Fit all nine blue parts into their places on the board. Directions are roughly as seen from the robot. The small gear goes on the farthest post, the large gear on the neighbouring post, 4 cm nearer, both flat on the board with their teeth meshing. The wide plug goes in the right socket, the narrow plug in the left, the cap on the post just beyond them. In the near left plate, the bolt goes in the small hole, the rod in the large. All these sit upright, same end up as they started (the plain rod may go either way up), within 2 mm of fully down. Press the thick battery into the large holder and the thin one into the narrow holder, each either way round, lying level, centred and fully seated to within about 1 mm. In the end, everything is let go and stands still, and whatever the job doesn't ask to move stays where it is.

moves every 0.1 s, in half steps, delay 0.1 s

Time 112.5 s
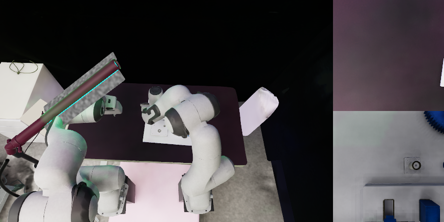C562 R492798400500600501600500493008e531662332 L426737366501600500600499503078e431650251

hold
hold
hold
R501506506
R500510510
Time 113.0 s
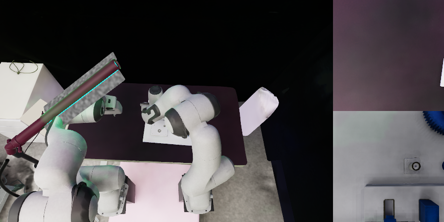C562 R492798400500600501600500493008e531662332 L426737366501600500600499503078e431650251

R500510510
R499510506
R501512504
R501514504
R500512502
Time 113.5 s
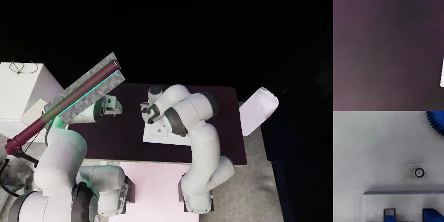C562 R492801402501600500600499493008e530664334 L426737366501600500600499503078e431650251

R500508502
R500504500
R500506500
hold
hold
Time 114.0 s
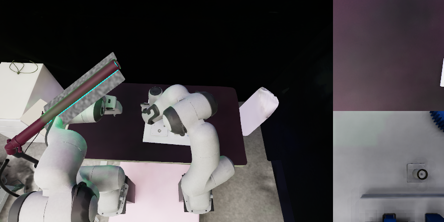C562 R492803402501600500600499493008e529665335 L426737366501600500600499503078e431650251

R500508502
R500512502
R500514502
R500506500
hold
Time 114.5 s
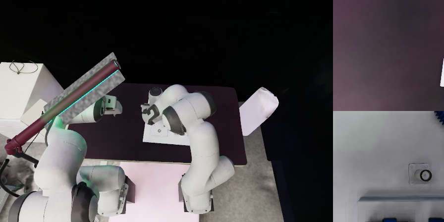C562 R492804402500600501600500493008e529666336 L426737366501600500600499503078e431650251

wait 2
R500500500500500502514
R500500500500502502509
R500498500498502502509
R500494500
R498464500
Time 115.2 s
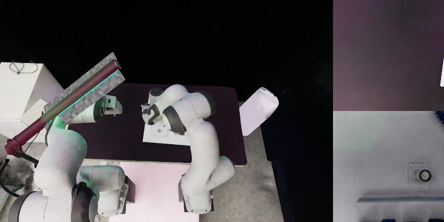C562 R493805402500600500600500492017e529666336 L426737366501600500600499503078e431650251

R500436500
R542434498500500500506
R587454497500500500506
R596486500500500500508
R565494502500500500505
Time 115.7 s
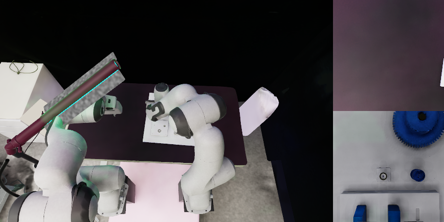C562 R503794402500600500600500492021e535660330 L426737366501600500600499503078e431650251

R516496497
R504496497
R500494498
R500496498
R500496498
hold
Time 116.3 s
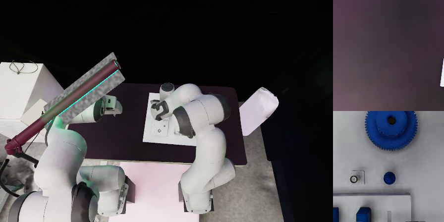C562 R509794402500600500600500492023e538659330 L426737366501600500600499503078e431650251

hold
R501516516
R502532532
R504550550
R506554554
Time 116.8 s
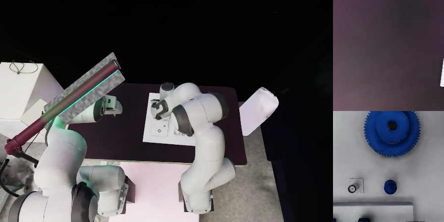C562 R509797406500600500600500492023e537661333 L426737366501600500600499503078e431650251

R503544534
R501536516
R498522502
R499512504
R499504504
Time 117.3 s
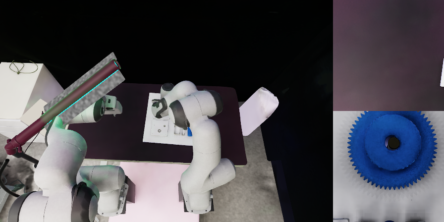C562 R510807411500600500600500492023e535668341 L426737366501600499600499503078e431650251

hold
hold
hold
R500502502500500500477
R500502500500500500477
R500500500500500500488
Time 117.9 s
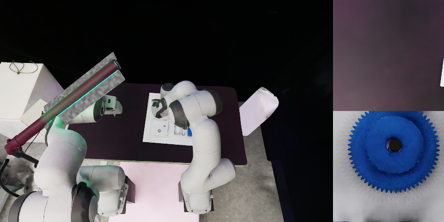C562 R509807412500600500600500492013e535668341 L426737366501600499600499503078e431650251

R500500500500500500488
R500500500500500500488
hold
R500482500
R500462500
R495434495
R490420492
R460450481
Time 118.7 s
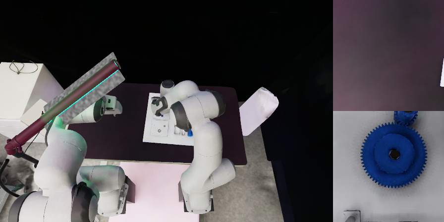C562 R509798412500600501600500492013e536665338 L426737366501600499600499503078e431650251

R434484476
R445524480
R479532496
R509520506
R505506503
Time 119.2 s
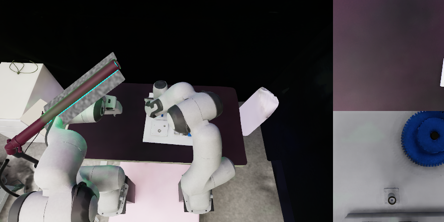C562 R499797408500600500600500492013e533663335 L426737366501600499600499503078e431650251

R498494498
R500496498
hold
hold
hold
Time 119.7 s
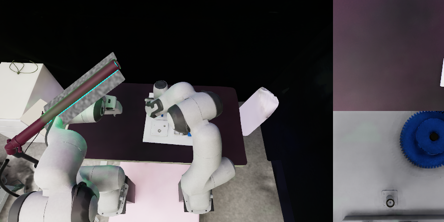C562 R499797409500600500600500492013e533664335 L426737366501600499600499503078e431650251

R501502506
R502506510
R500506510
R500510510
R500508510
R500508510
R500508510
